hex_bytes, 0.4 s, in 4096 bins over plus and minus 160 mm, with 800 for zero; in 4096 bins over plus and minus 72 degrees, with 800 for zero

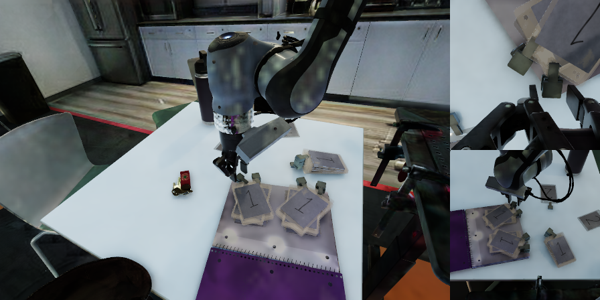R 7 421 437, 3 100 7, -75 7 -65, 36. Camera 467, -5 61 79, 100 7 0

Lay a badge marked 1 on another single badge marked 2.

8007FC7FB800800800957
